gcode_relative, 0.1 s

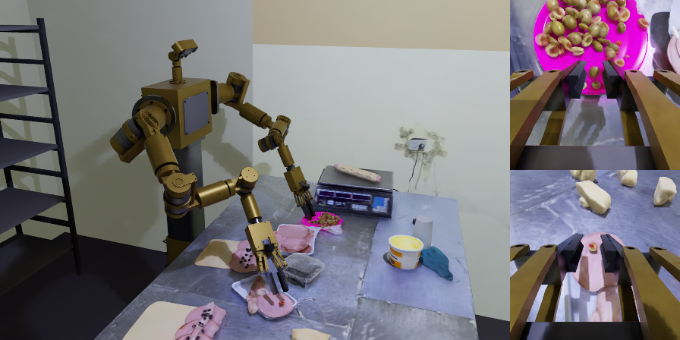R 595 -576 71, 54 -55 -64, -71 -70 1, 25. L 545 75 25, 46 -12 -88, -27 -96 -1, 22. Camera 932 -1743 914, -32 88 -34, 94 34 0

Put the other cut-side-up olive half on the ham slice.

T1 G91 G1 X-2.9 Y15.7 Z5.0 A-0.1 B0.1 C2.3 S28.4
T2 G91 G1 X-7.4 Y2.6 Z11.9 A0.0 B0.0 C0.0 S23.5
